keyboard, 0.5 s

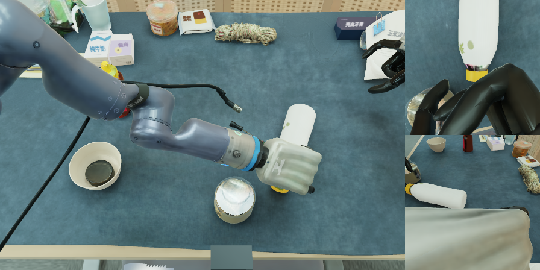R 341 559 492, -86 50 9, 10 0 99, 86, tips -17 75 137, -23 148 142, -35 75 101, -46 77 80, -64 76 77. L 137 619 286, 2 97 25, 93 7 -35, 65, tips 5 82 134, 17 139 147, 28 73 100, 37 82 77, 52 86 66. Camera 706, -3 85 53, 100 4 0

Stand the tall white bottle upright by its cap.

R> a1 z7 L> d1 f3 z6
